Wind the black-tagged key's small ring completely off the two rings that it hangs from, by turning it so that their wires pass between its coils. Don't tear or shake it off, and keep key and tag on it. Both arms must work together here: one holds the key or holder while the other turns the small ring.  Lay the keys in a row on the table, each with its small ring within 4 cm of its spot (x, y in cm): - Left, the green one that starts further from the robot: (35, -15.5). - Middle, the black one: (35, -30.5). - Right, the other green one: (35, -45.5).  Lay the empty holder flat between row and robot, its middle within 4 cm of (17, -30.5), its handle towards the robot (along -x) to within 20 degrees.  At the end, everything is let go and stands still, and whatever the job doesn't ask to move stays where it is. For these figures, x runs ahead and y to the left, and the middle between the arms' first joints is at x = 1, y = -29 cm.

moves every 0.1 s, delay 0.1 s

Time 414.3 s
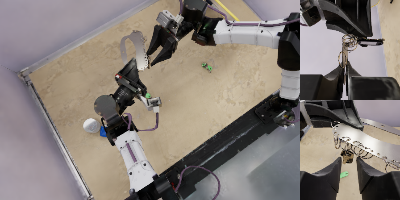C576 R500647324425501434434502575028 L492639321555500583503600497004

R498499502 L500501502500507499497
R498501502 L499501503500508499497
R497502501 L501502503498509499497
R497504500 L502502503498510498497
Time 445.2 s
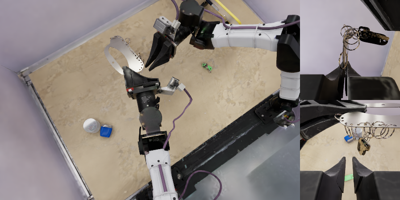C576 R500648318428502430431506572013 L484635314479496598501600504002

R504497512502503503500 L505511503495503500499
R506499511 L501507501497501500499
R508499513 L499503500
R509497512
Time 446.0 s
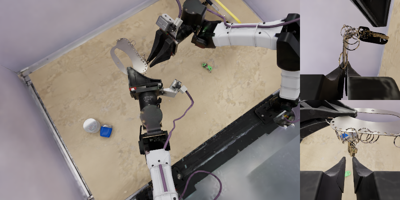C576 R501649323425501434434505575013 L487639315484503599502600498002

R507493505 L498499500
R506493503
R506493502
R506493502
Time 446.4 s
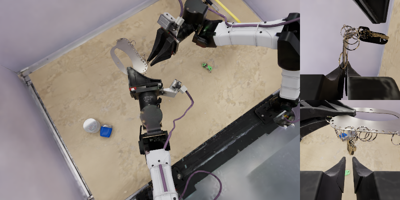C576 R501649324424501435435504576013 L487639315484503599502600498002

R505494502
R503495501
hold
hold
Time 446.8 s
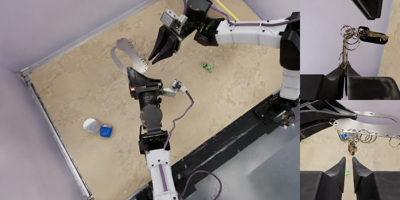C576 R502647324425501434434502575013 L487639315484503599502600498002

R499502499 L500498500
R499502500
R499502500
R499502500
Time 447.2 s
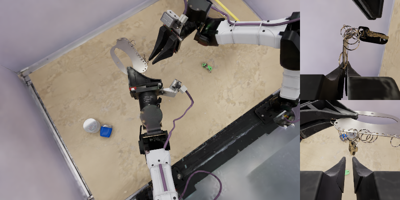C576 R503647324425500434434501575013 L487639315484502599502600498002

R499502500
R499502500
R499502500
R499502500
R497498502499503499493
R495494504499507499493
R494490506499509499500
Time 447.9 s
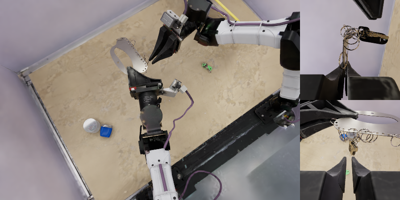C576 R503647324425500434434501575007 L487639315484502599502600498002

R493486508499512499500
R493483509499513499500
R493483510499513499500
R492485509499513499500
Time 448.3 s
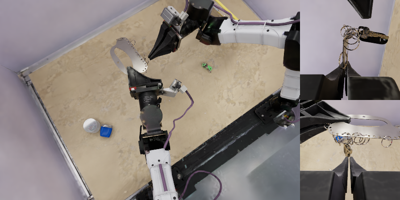C576 R501644326420500440440501580003 L487639315484502599502600498002

R492487508499513498500
R491489505499512498500
R491490501499511499500
R490491496500509500500
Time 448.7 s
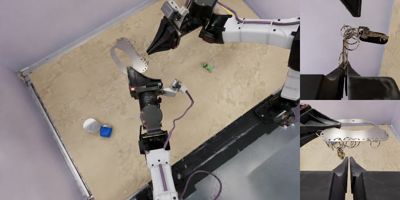C576 R500640329414501450450502586003 L487639315484502599502600498002

R490494494500507500500
R493496493500507499500
R496497493499506499500
R499497493500506500500
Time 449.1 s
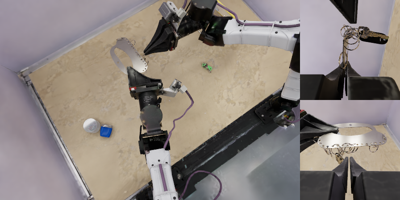C576 R497640328411501455455502589003 L487639315484502599502600498002

R500495493500506500500
R500494493500506501500
R500493493500505501500
R501493493501505502500
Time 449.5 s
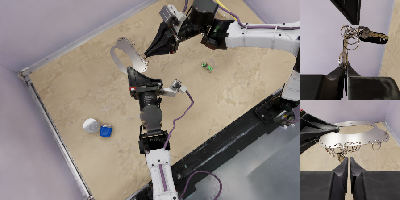C576 R498640327409503458458503591003 L487639315484502599502600498002

R500492493501505502500
R500492494501504502500
R498490496501503503500
R498491497501502503500
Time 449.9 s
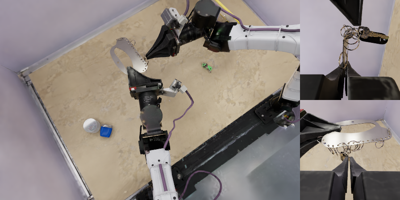C576 R499641325408504461462504592003 L487639315484502599502600498002

R498492498501502503500
R498492497501501503500
R498492497501501503500
R498492497501501503500
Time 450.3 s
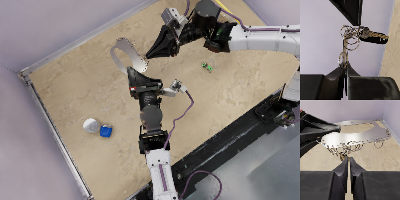C576 R499640325407503463463504593003 L487639315484502599502600498002

R499493498
R500495499
hold
hold
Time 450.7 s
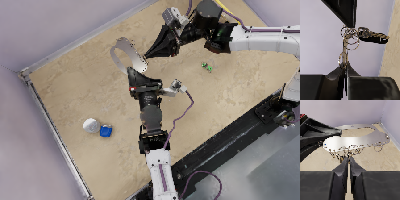C576 R498638325407501463463501593003 L487639315484502599502600498002

hold
R500503500
R500503500
R500502500
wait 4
R504501501
R508502503
R511503504500498499500 L500500501500502500499
R512500506500497500500 L501500502500504500499
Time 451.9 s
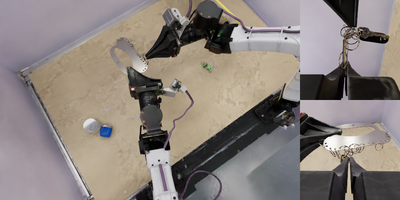C576 R499639325407502464464502593003 L487639315484502599502600498002

R510500506500494501524 L501501503501506500499
R510502507500491501524 L500501503501508500499
R509505507500489501518 L500500504502510500499
R507509505500487501500 L502498504503512500499
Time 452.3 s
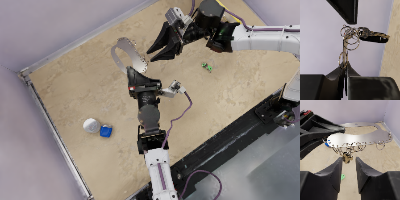C576 R501639325408502460460502592026 L487640315488503599502600498002

R504512504500485500500 L505497505504513499499
R501516505500485499500 L506497505504514499499
R501516506499485499500 L507497505504514499499
R502515506499485499500 L506497504504514499499
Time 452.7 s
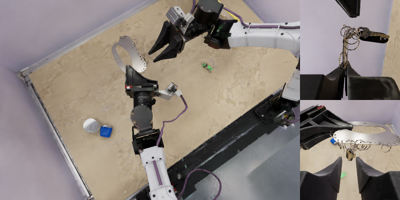C576 R503641325413501451451501587027 L486640317496501600502600499002

R502512506500488500500 L506496503504511499499
R501511506500489500500 L506495503504511499499
R502511505500489500500 L506494503504512498499
R499510505499490500500 L504494502503509498499
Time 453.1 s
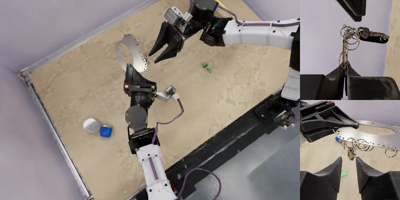C576 R504643325419501441441501581027 L487641318506500600502600500002

R497512505499492499500 L502494501503506498499
R497511505499494498500 L503492501503504499499
R498509506499496498500 L502492501503503499499
R499508506499497498500 L500494500
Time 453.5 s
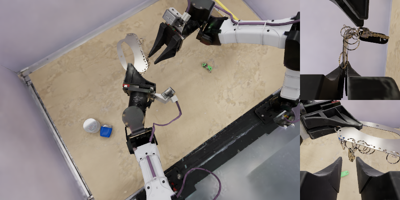C576 R503644324424500435435500576027 L488641318512498599503600502002

R499509507499498498500 L499495500
R498510507499499497500 L499496500
R498510508498499497500 L499497500
R498510507498500497500
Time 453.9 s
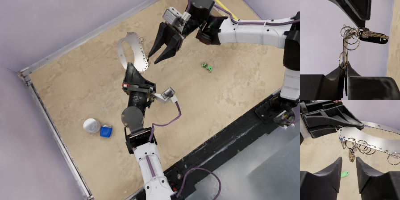C576 R503644324425500434434500575027 L488639318514496599504600503002

R500509506
R501505503
hold
hold
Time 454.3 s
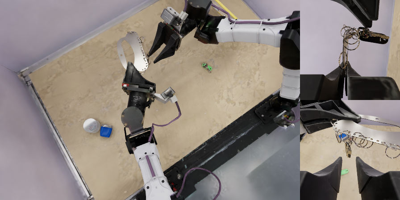C576 R503646326425501434434502575027 L488639318514496599504600504002

hold
R498499497
R495499494
R495499495
R494499494
R492500492
R493501492
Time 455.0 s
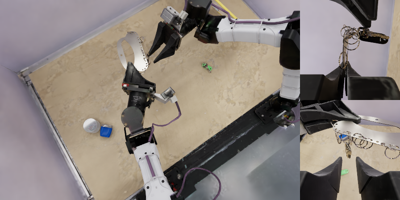C576 R503646326425501434434502575027 L488639318514496599504600504002

R491502490
R490502489
R490502490
R491502492
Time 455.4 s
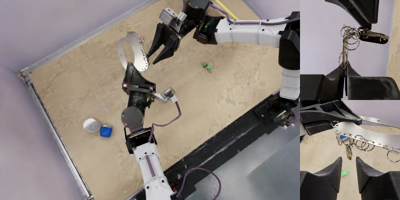C576 R502646325426501433433502574027 L488639318514496599504600504002

R493501494
R494501496500501500472
R494500496500501500472
R495500496500501500483
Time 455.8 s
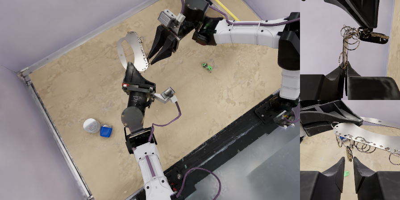C576 R501646324426501433433502574010 L488639318514496599504600504002

R496501497
R498500498
hold
hold
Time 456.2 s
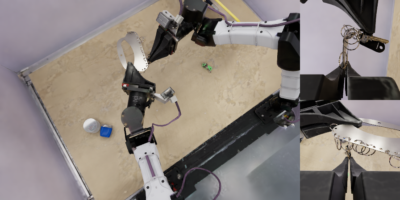C576 R500646323425501434434502575003 L488639318514496599504600504002

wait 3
R501500499501499500525
R501500499500499500525
R501500499500499500522
hold
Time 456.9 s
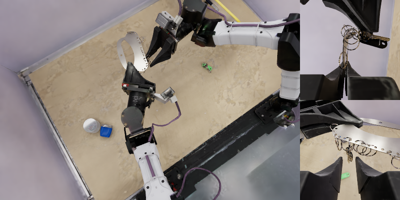C576 R500647323425501434434503575025 L488639318514496599504600504002

R501499503
R501499503
R500499503
R500499503
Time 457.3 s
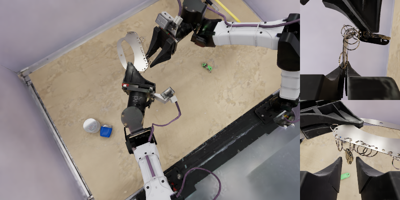C576 R499647322425501434434503575027 L488639318514496599504600504002

R500499503
R499499501
R498499500
R497499498
R497500498
R497500498
R496500497
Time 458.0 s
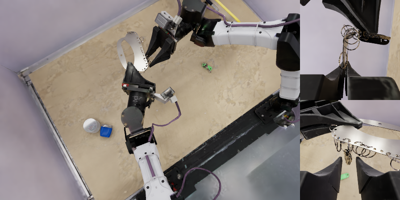C576 R499646322425501434434503575027 L488639318514496599504600504002

R496500497
R497500497
R498500496
R499500496
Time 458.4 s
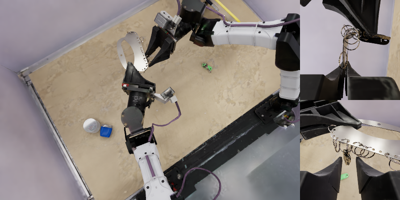C576 R498646323425501434434503575027 L488639318514496599504600504002

R499500496
R499500496
R499500497
R499500498
R499500498
hold
R499500499500500500486
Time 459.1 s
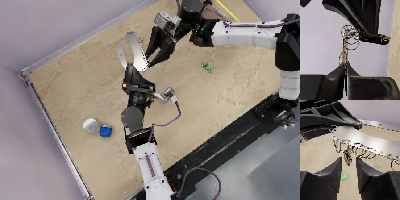C576 R498646322425501433433503575027 L488639318514496599504600504002

R500500499500500500486
R500500499500500501490
R500500502
R501500504
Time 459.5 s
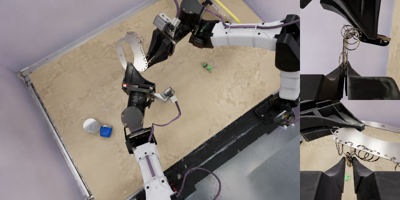C576 R498646321426501433433503574014 L488639318514496599504600503002

R501500504
R501501504500501500486
R501502504500501499486
R501502503500501499493
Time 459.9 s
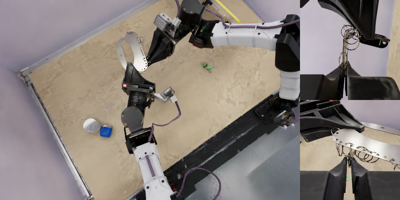C576 R498646321426500433433501574006 L488639318514496599504600503002

R501502501500501499495
R501502501500500499495
R501502500500500499495
R501502500
R501502500
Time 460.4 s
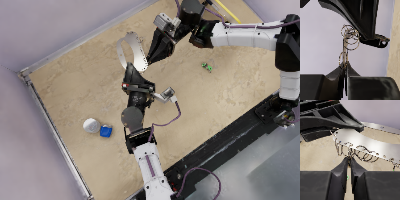C576 R498646321426500433433502574005 L488639318514496599504600503002

hold
hold
hold
hold
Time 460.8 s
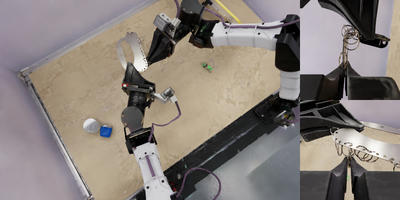C576 R498646321426501433433502574005 L488640318514497599504600503002

hold
R501500500500500500514
R501500500500500500513
R501500500500500500511
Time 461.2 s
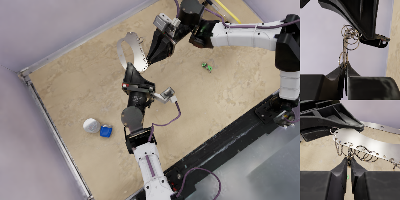C576 R498647321426501433433502574011 L488640318514497599504600503002

hold
hold
hold
R500499500
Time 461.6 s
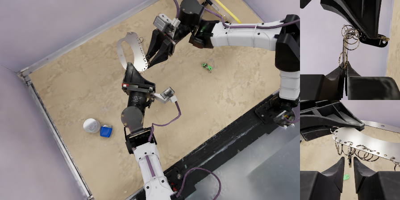C576 R498647321426501433433503574017 L488640318514497599504600503002

R500500500
R500501500
R500502501
R500502501
R500502501
hold
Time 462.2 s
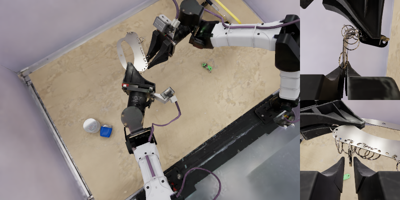C576 R498648321426501433433503574017 L488640318514496599504600503002

hold
hold
hold
hold
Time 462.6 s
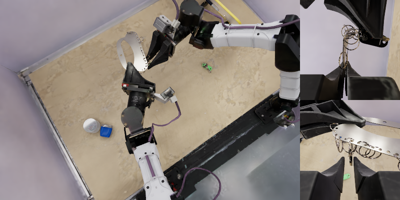C576 R498648321426501433433503574017 L488639318514496599504600503002

hold
hold
R499502500
R499503500
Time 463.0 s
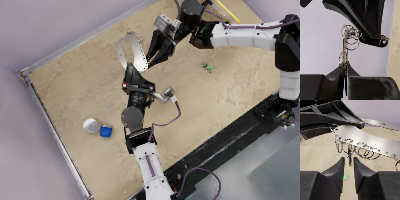C576 R498648321426501433433501574017 L488639318514496599504600503002

R499503500
R499503500499500499492
R499504500499500499492
R499503500499500499484
R499503500499500499490
